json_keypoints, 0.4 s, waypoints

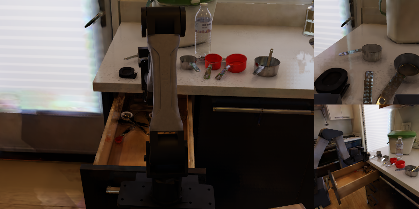R 509 79 8, 96 25 -12, 25 -97 0, 17. Camera -543 -15 553, 85 5 -52, 6 -100 0
{"arm": {"points": [393.7, 49.4, 22.4, 504.5, 96.6, 7.5, 513.6, 61.2, 7.5]}}

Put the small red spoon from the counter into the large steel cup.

{"arm": {"points": [380.6, 48.9, 45.5, 492.4, 93.8, 33.8, 500.3, 63.1, 33.9]}}
